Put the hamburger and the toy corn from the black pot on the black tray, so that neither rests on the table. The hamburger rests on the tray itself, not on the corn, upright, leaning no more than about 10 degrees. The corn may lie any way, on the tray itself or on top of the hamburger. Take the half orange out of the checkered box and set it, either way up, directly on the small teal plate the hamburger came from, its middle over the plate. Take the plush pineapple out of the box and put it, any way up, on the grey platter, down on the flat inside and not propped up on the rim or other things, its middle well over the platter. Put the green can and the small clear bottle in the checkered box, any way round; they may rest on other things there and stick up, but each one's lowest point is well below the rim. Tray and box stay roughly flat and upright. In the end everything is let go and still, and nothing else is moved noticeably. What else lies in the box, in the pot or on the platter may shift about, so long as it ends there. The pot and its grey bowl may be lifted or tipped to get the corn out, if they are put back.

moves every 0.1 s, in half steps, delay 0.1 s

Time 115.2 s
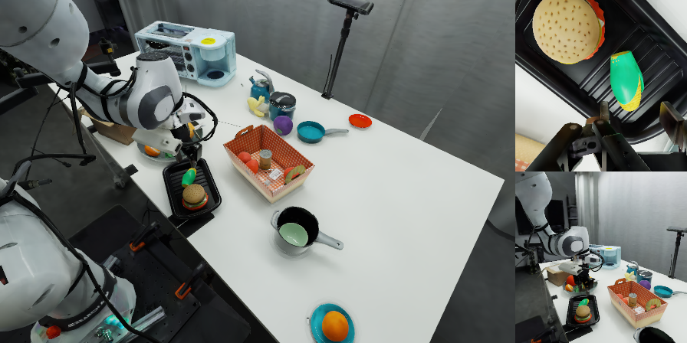C548 R442652396501600500409500542053e414507314

R492436492
R489476495498498506500
R486502496498498508500
R488510499498498508500
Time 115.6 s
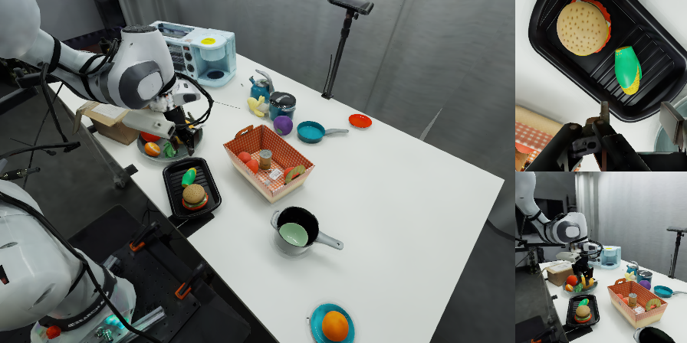C548 R444637394504600501409503542053e404505303

R488510499498498508500
R489510501498498506500
R493508502
R497506503
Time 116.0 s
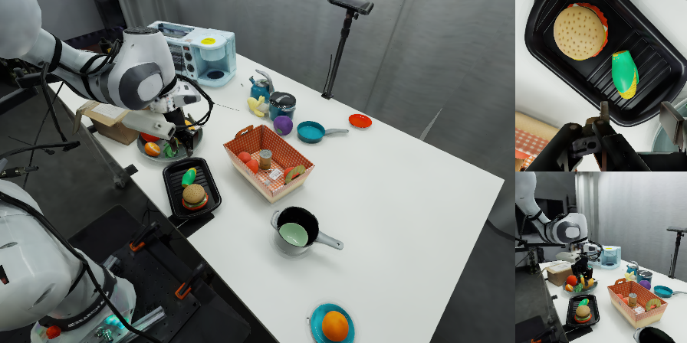C548 R442638394501600500409501541053e404505303

R499502504
R500498506
R500496506
R500496506
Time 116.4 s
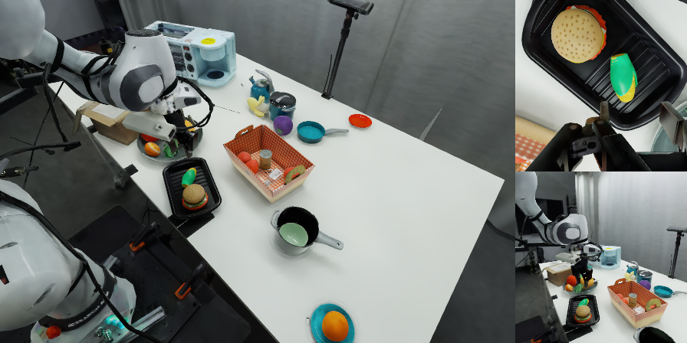C548 R442639393500600499409501541053e405506304

R501496504
R501498502
hold
hold
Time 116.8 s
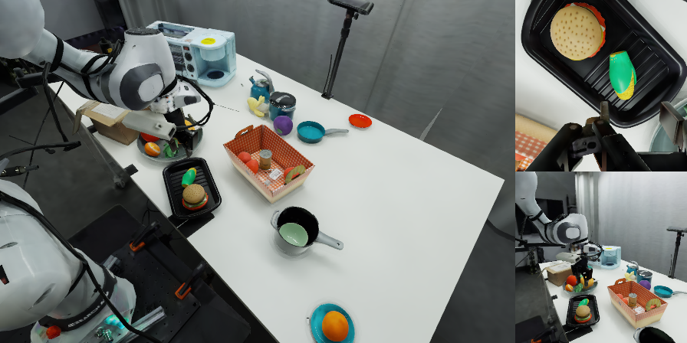C548 R442639394500600500409501541053e404506304

hold
hold
hold
hold
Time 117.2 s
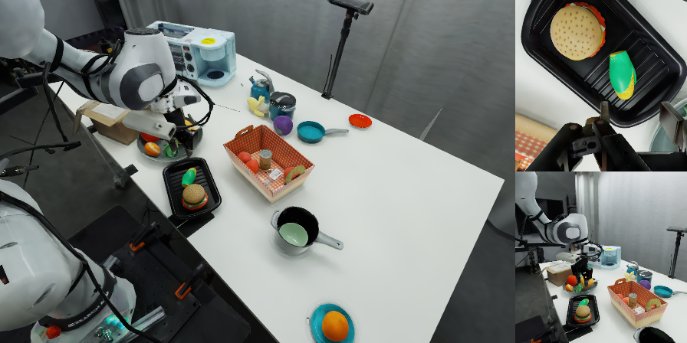C548 R442639394500600500409501541053e404506304

hold
hold
hold
hold
